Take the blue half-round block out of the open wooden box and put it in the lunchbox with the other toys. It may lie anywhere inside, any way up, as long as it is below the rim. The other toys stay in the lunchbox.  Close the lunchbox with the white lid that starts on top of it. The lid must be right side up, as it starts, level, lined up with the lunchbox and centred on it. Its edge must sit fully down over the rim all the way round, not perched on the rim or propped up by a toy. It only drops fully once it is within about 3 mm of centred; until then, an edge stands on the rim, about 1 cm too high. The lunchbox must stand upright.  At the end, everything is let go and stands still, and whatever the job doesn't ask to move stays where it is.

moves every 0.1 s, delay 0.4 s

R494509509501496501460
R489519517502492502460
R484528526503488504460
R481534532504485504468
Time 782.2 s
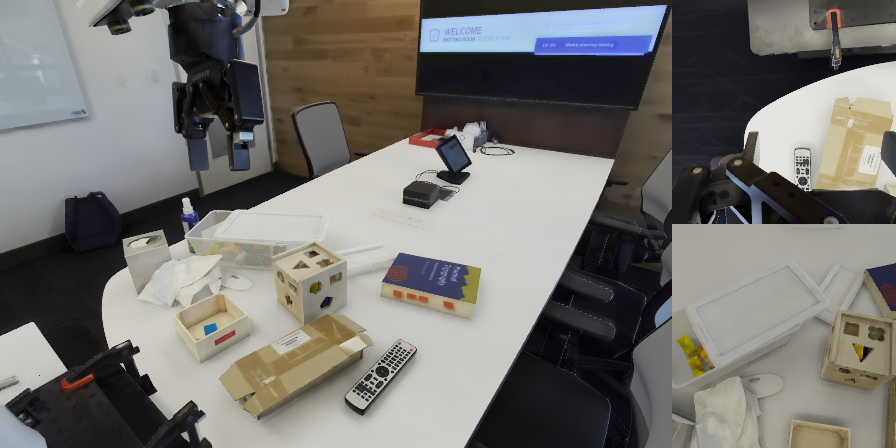C527 R467539348501596471428521566089e375458291

R480536533504484504478
R485526525504488503487
R485526524504488503500
R484526526504487504500
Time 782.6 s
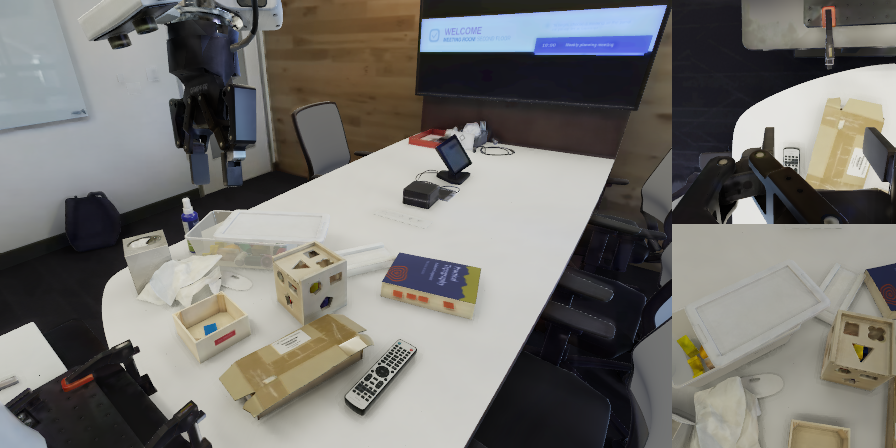C527 R463545354501596472422518560058e376458291

R482530530505485504500
R485524524504489503500
R485526525504488503500
R484527527504487503500
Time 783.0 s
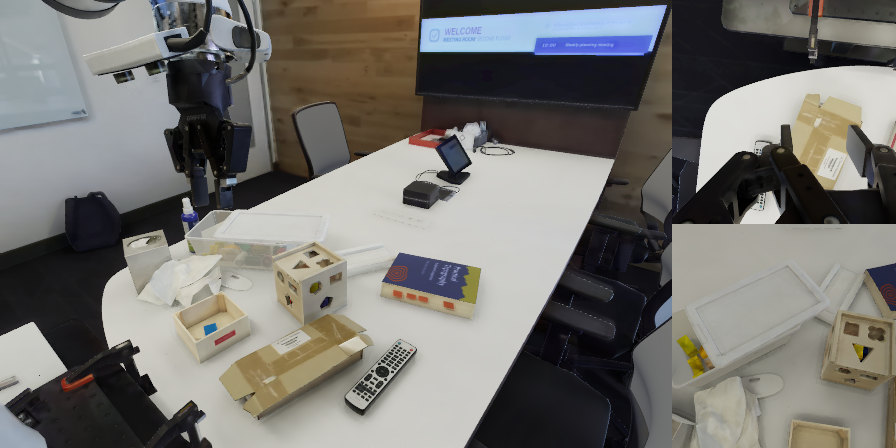C527 R459553360501597474416515552045e379457292

R481531531505485504500
R485525525504488503500
R485526525503488503500
R484527527504487503500
